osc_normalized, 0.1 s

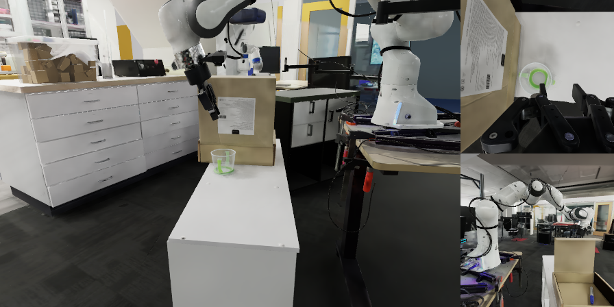R 601 229 222, -35 -18 -92, -15 98 -13, 43. Camera 366 1119 388, 19 -93 -31, -98 -20 0

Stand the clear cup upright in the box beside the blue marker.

[-0.004, -0.006, -0.117, -0.008, 0.006, -0.010, 0.02]
